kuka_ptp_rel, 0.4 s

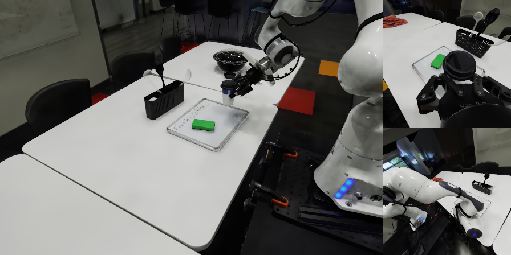R joints -57 46 -1 -104 68 117 33, 465 -399 141, 66 48 -57, 59 -81 0, 64. Camera 182 573 663, 36 -73 -59, -90 -44 -1

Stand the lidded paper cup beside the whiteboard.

PTP_REL {A1 -1.47, A2 2.38, A3 0.11, A4 3.85, A5 6.13, A6 3.98, A7 3.22}
GRIP(64.6)
